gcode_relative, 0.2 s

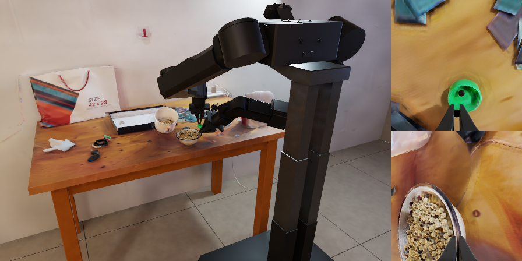R 372 150 50, 53 53 -67, -6 -76 -65, 3. L 518 91 31, 7 -2 -100, -41 -91 -1, 4. Camera -758 692 598, 83 -38 -40, -41 -91 0

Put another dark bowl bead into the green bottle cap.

T1 G91 G1 X0.0 Y0.0 Z0.0 A0.0 B0.0 C0.0 S0.0
T2 G91 G1 X0.1 Y-0.1 Z0.0 A0.0 B0.0 C0.0 S0.6
